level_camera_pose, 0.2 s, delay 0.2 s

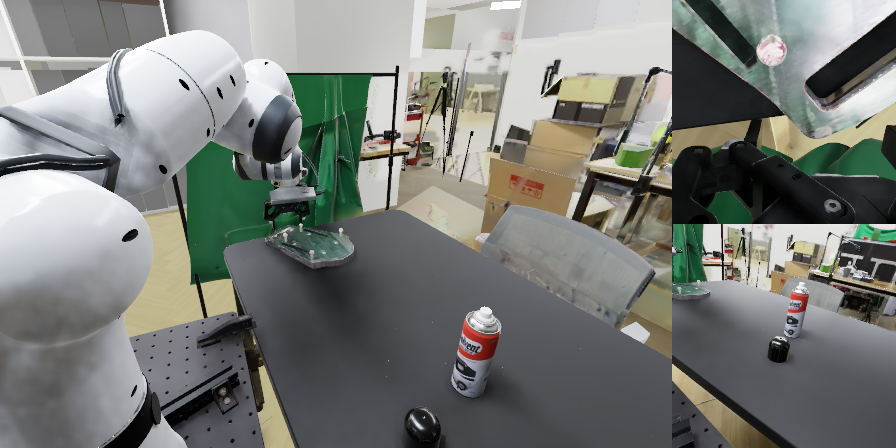R -165 481 983, -3 99 11, -96 0 -28, 87. Camera 491, 0 43 90, 100 0 0
R459620496497599511404500472087

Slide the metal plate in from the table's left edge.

R461620490496599511403499474088
